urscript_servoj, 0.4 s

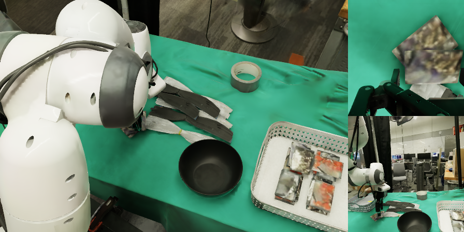R joints 17 22 9 -129 -4 144 81, 455 223 12, -13 -5 -99, 78 61 -13, 80. Camera 10 -227 961, 45 32 -83, 58 -82 0
servoj([0.2968, 0.3789, 0.1515, -2.2567, -0.0721, 2.5111, 1.4063])
rq_move(0)

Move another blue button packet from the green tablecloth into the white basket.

servoj([0.2795, 0.4031, 0.1679, -2.2532, -0.0416, 2.5404, 1.3783])
